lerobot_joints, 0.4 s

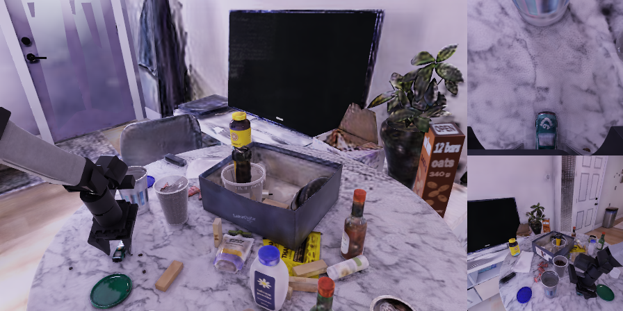R joints 25 130 83 -22 -5 -14, 399 195 16, 27 23 -93, 65 -76 0, 50. Camera 150 -421 563, 67 59 -46, 63 -77 -6
{"j1.pos": 25.4, "j2.pos": 129.7, "j3.pos": 82.6, "j4.pos": -22.5, "j5.pos": -5.5, "j6.pos": -13.7, "grip.pos": 67}

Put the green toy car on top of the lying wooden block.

{"j1.pos": 25.5, "j2.pos": 130.9, "j3.pos": 84.4, "j4.pos": -22.4, "j5.pos": -5.0, "j6.pos": -13.0, "grip.pos": 68}
